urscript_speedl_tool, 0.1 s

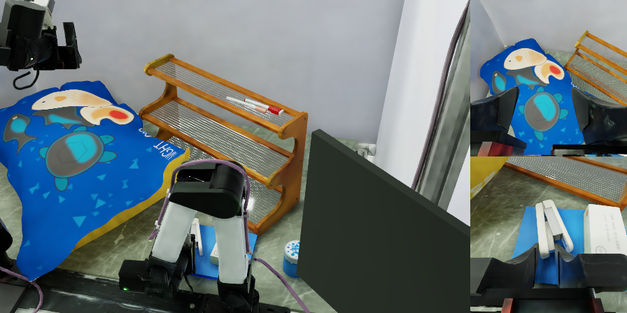R -123 991 903, 15 19 97, 99 -3 -15, 26. L -410 574 1117, 10 30 95, 99 -5 -9, 87. Camera 1030, 0 61 79, 100 0 0

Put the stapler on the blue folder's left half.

speedl(in_tool([0.000, 0.000, 0.000, 0.00, 0.00, 0.00]), a=5) # right
rq_move(255) # right
speedl(in_tool([0.000, 0.000, 0.000, 0.00, 0.00, 0.00]), a=5) # left
rq_move(0) # left
